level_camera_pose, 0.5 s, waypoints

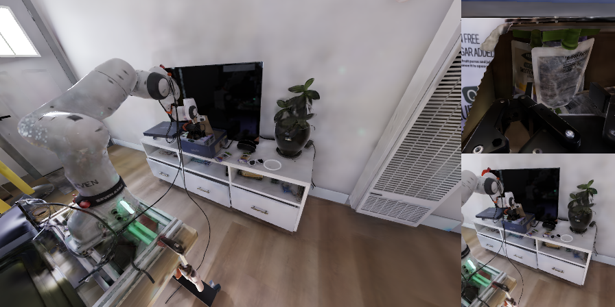R -304 546 1090, 3 100 4, -88 1 47, 77. Camera 1121, -4 54 84, 100 7 0
R424636523503600504412501547077

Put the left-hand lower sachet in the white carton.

R430609518501600503413499549077
